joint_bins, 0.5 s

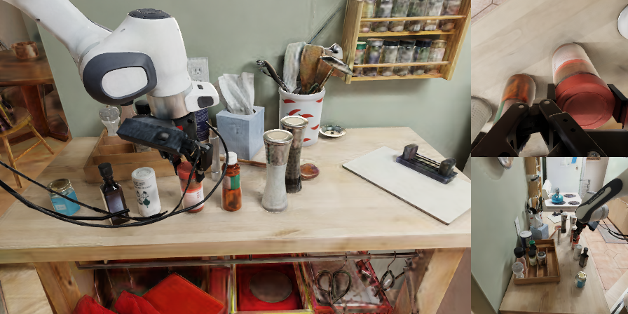R joints 3 -4 -8 -147 10 151 -35, 482 -36 103, 14 6 -99, -34 94 1, 55. Camera 176 -568 494, 55 66 -50, 76 -65 -3

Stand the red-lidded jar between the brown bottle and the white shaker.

128 126 129 126 125 129 132 254
